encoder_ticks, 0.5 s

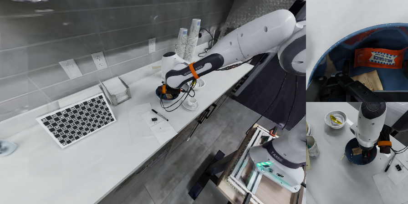R joints 16 35 -3 -98 -2 129 63, 635 148 15, -7 -6 -100, 72 68 -9, 78. Camera 274 599 601, 51 -43 -74, -63 -78 1
2234,2447,2016,930,2022,3513,2766,78

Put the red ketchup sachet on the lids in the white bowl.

2229,2443,2018,914,2026,3540,2752,77
